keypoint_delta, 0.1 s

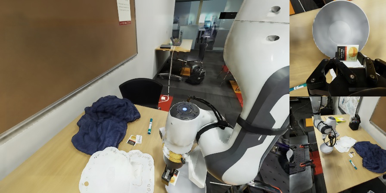R 97 538 223, 0 100 -1, -54 -1 -84, 61. Camera 633, -1 56 83, 100 2 0

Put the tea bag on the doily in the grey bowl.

R556516486479500467523501535
